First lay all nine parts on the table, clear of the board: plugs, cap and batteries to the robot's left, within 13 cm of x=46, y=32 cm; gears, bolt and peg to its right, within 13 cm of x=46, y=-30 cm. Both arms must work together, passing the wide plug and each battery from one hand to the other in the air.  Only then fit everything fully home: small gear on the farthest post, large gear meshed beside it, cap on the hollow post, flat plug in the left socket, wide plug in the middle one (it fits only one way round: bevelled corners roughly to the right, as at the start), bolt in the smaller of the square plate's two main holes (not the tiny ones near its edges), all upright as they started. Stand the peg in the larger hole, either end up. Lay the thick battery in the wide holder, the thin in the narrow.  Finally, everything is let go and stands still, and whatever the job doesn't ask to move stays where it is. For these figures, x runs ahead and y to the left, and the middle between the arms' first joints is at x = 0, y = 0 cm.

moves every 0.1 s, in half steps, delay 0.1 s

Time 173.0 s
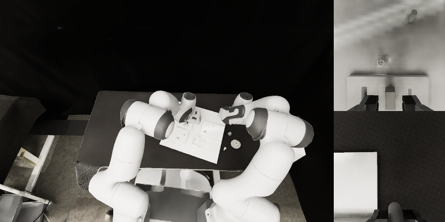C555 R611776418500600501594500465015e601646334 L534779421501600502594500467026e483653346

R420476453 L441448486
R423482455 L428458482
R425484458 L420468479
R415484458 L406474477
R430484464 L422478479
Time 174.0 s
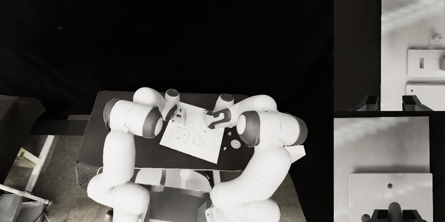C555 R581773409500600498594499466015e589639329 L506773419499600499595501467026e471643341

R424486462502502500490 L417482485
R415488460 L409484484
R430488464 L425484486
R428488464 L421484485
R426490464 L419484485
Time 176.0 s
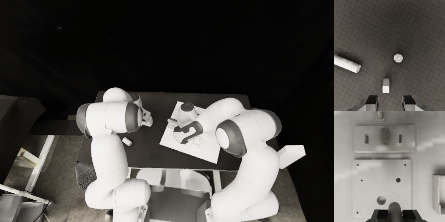C555 R527773392499600499594500466015e569637326 L455777413499600500595501470026e453639338

R473524492 L487524504
R486530498 L489518505
R494534503 L491510507
R497536506 L493506507
R497538506 L495504507
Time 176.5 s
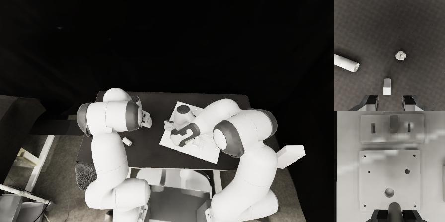C555 R524775391499600499594500465015e567638327 L454780412499600500595501470026e453640340

R495538505 L495504507
R495538505 L495504507
R493532505 L495504507
R493526505 L497504508
R495520507 L501504506
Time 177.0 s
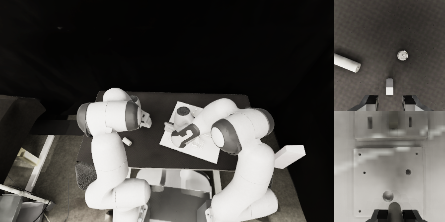C555 R524778390499600498594500465015e566640329 L453780413500600500595500469026e452641340

R495516507 L503502504
R495514505 L504500503
R496514503
R498512502
R500506502
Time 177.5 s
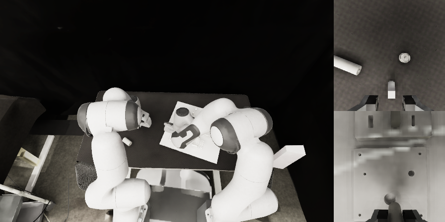C555 R523780391500600499594500465015e566641331 L453781414500600500595500469026e452641341

hold
hold
R502496500
R502496500
R502496498
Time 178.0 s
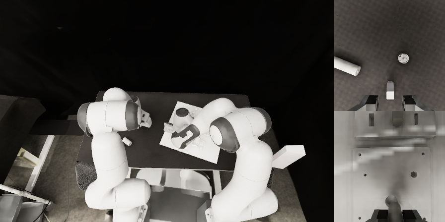C555 R524781392500600500594500465015e566642332 L453781413500600500595500469026e452641341

R502496498
R502496498
R502496498
R502496498
R502496498
R502496498
R502496498
R502496498
R500496498
R500496498
R500496498
R500496498
R500496498
R500498498 L500510500498498500507
R500498498 L500518500500498500507
R498500500 L500526502500498500506
L500530502
R500504500 L500534502
R500504502 L499534506
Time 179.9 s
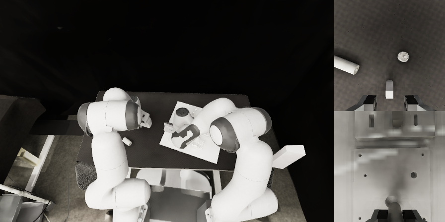C555 R523781392500600500594500465015e566642332 L453782412500600499595500469030e452642341

R499506504 L501530508
R497508506 L501526510
R497510506 L500522512
R497512506 L500520514
R497516506 L500518514
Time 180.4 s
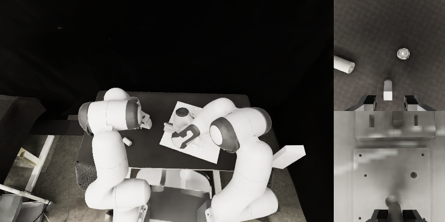C555 R523781392500600500594500466015e566642332 L453784412500600498595499469030e452643343

R497518506 L500518514
R497518506 L498516512
R497518506 L499514508
R497518506 L499508506
R497518506
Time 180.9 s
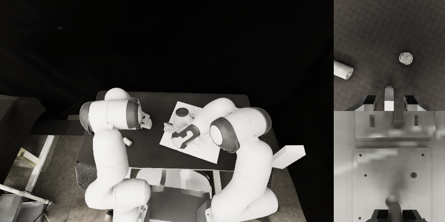C555 R523781392500600500594500466015e566642332 L454786413500600500595500470030e452644344

R497518506
R497518508 L498494498
R497514508 L498494498
R495510507 L499494496
R493506505 L499494496
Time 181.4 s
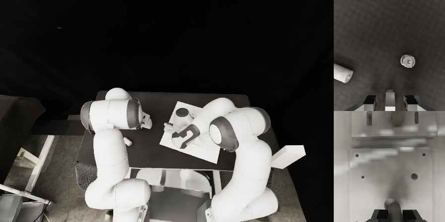C555 R524782392500600499594500465015e566643333 L453787414500600500596500470030e452645345

R496506501 L499494496
R496506497 L499494496
R498504498 L499494496
R499504496 L501494496
R499504496 L499494496
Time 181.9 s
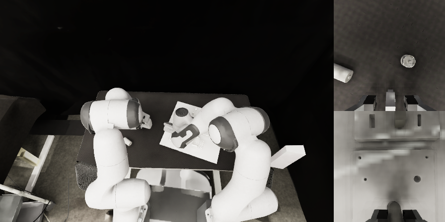C555 R523782393500600500594500465015e566643333 L453786414500600500596500470030e452645345

R499504496 L501494496
R499504496 L501494496
R499504496 L499496496
R499504496 L499498494
R499504496 L499498494
R499504496 L499500496
R499504496
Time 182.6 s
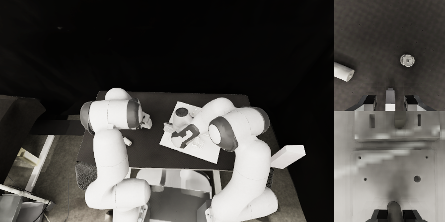C555 R523782393500600500594500465015e566643333 L453786414500600500596500470030e452644344

R499504496
R499504496
R499504496
R499504496 L500500500500500500469
R496504497 L500500500500500500469
R496504497 L500500500500500500482
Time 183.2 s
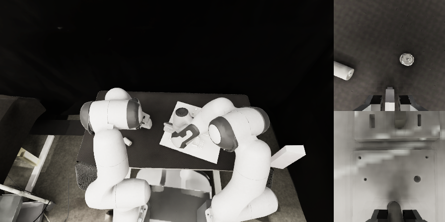C555 R523782393500600500594500465015e566643333 L453786414500600500595500470009e452644344

R494504497 L500502500498500500491
R494502497 L500502500498500500491
R494502497 L500500500500500500492
R494502499
R494500497
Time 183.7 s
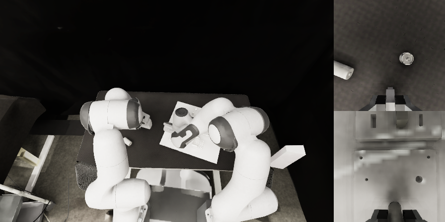C555 R523783393500600500594500465015e565644334 L453786413500600500595500470009e452644344

R494496497
R494492497
R494488497
R494488497
R494488497
R494488497
R494488497
R494488497
R494488497502500500521
R496488497502500500521
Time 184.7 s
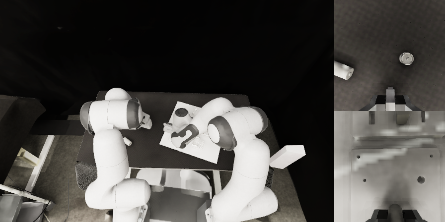C555 R523784393500600499594500465015e565645335 L453786413500600500595500470009e452644344

R494488497502500500520
R502488498
R512490500
R518494502
R518496498
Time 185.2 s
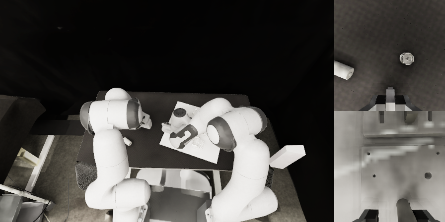C555 R520783393499600501594501466036e564644334 L453786413500600500595500470009e452644344

R519500496
R515502496
R511478495
R506456497
R502434498 L500480500
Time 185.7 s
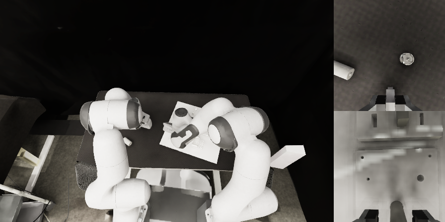C555 R523781393500600500593500464036e566642332 L453786413500600500595500470009e452644344

R501420496 L500458498
R520422489 L526444501
R543432480 L553438499
R552450477 L563444494
R566468473 L578458492
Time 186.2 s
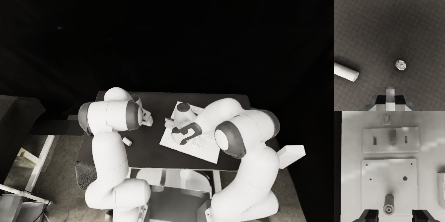C555 R528769393501600501593500464036e569636324 L458778416501600502596500470009e454641340

R575482470 L586472493
R581490469 L592482494496502501491
R556494475 L570492493
R556496477 L571494499
R558496477499498506500 L572492504496502501491
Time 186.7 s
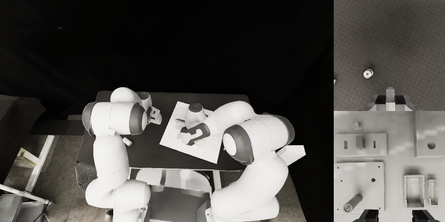C555 R543767388502600499593498464036e574631317 L472774415501600502595500470009e459639337

R570498477501498506500 L584490509
R552498485 L567494509
R559498484 L573496510496502501491
R563500482 L577500510494504501491
R575500482 L587502512494504501491
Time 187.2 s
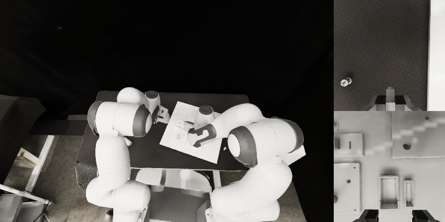C555 R555768384501600498593498464036e577630313 L485771416501600502595500469009e463639337

R558500488 L569506511
R564500488 L575510514
R566502487503500504500 L579516515
R577504484 L591520516
R560502490 L575522516
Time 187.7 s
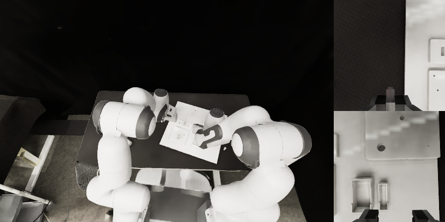C555 R569769380501600498593498463036e580629311 L498769417501600502595500468009e467639337

R564504488 L578526517
R566506489 L582528517
R579510486 L592528518496502501491
R562506490 L575526516496504501491
R564510490 L575534514496504501491
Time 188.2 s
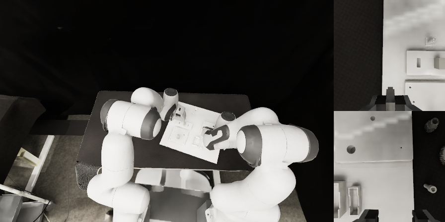C555 R583771376501600498593499463036e583628310 L512769419501600502595499467009e472642339

R557514494 L569540513494502503491
R555516493 L567544515494502503491
R553518495 L565544515494502503491
R545518498504498501500 L555540513
R530526504 L539540511
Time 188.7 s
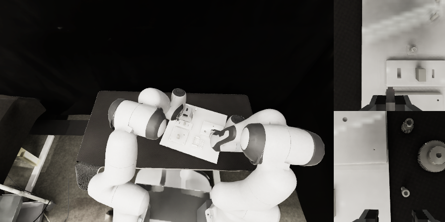C555 R594772373501600498593499462036e586629310 L522773420501600502594499466009e476646342

R519530509 L523540507
R511536510 L515540506
R507540511 L512538504
R506542513 L511536506
R506542513 L511536506
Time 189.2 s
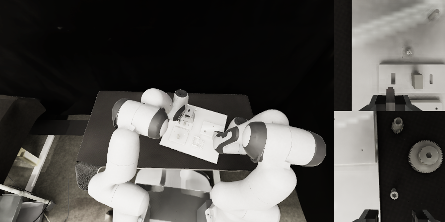C555 R597774372501600499593499462036e588629311 L523776421501600500594499466009e478649344

R506542515 L511536506
R504538517 L511534508
R502532518 L513530508
R497526520 L513526508
R497522522 L513524508
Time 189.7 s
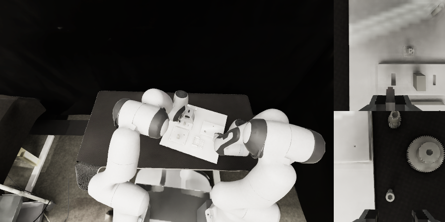C555 R598777371501600499593499462036e589631314 L523778420501600500594499466009e478650345

R497520524 L511522508
R497520520 L511522508
R498520516 L511522508
R499516508 L509518505
R499508504 L506510503
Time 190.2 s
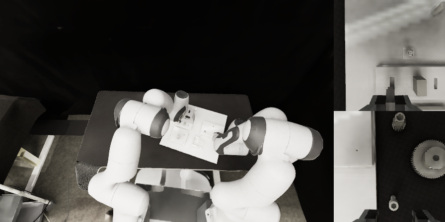C555 R598780374500600500593500464036e590632317 L525780421500600499594500466009e479651346

hold
R500494498 L498496500
R500490498 L496492499
R499490496 L496492497
R501492496 L499494496
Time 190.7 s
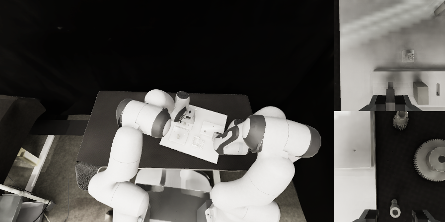C555 R598781374500600499593500464036e591633319 L525781422500600500594500466009e480653347

R501492496 L499494496
R499492496 L499494496
R499492496 L499494496
R501492496 L499494496
R501492496 L499494496
R499492496 L499494496
R499494494 L499496494
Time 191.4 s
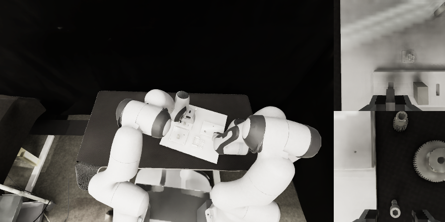C555 R598780374500600500593500464036e591633319 L525781422500600500594500466009e480653347

R499496494 L497498494
R499498494 L497500494
L497500494
L499500496
hold
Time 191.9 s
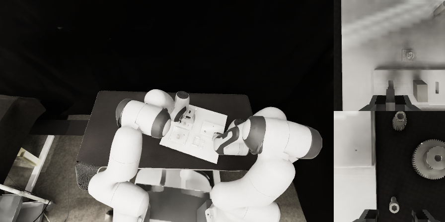C555 R598780373500600500593500464036e590632317 L525781421500600500594500466009e480652347

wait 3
R500512502
R500522502 L502502502
R499528504
R499534504 L502504502
R499536504 L502504502
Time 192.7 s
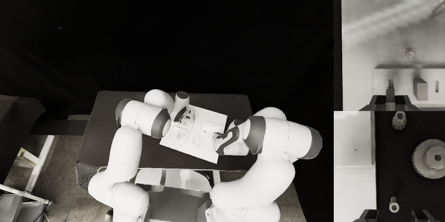C555 R598780373501600500593499463036e590633318 L525781421500600500594500466009e480652346

R499538504 L503504504
R501538506 L503506504502500498491
R501536508 L503508506
R501532510 L505510507
R501530510 L503512506
